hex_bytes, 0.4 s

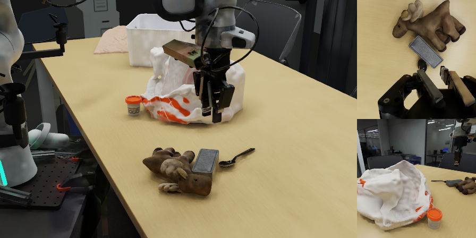R 79 442 1032, -1 100 -1, -49 1 87, 41. Camera 591, 0 40 92, 100 0 0

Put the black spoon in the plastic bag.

6728039AD7F07FE5E986F
